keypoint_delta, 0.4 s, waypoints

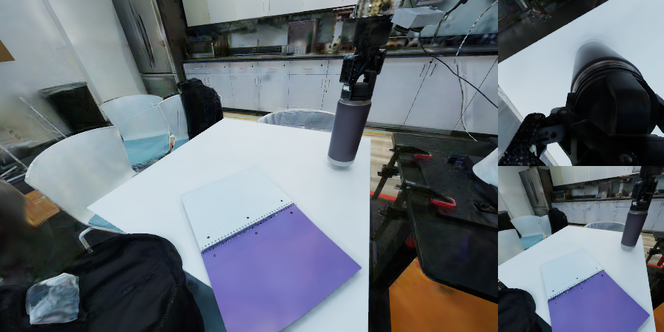R 287 161 526, 2 100 -1, -84 1 -54, 77. Camera 400, -4 59 81, 100 7 0

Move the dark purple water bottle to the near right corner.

R541486586454500491540498511
